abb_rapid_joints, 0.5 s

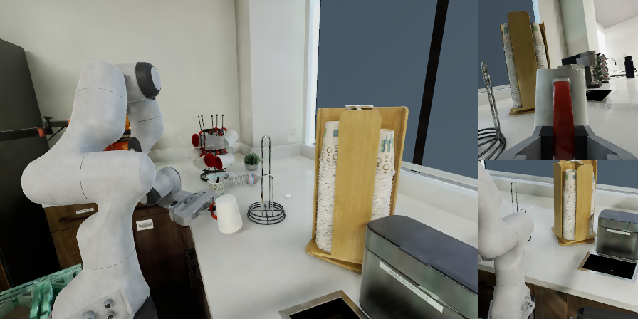R joints 63 36 -10 -134 -59 92 -139, 346 138 103, 42 -91 -4, -90 -41 -14, 16. Camera -14 -582 506, 55 80 -26, 82 -58 -4
MoveAbsJ [63.0,35.9,-10.4,-134.4,-59.2,92.4,-138.7], vmax, fine, tool0;
g_MoveTo 15.9;

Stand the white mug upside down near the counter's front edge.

MoveAbsJ [59.8,38.3,-10.5,-132.4,-61.2,96.5,-146.1], vmax, fine, tool0;
g_MoveTo 0.0;
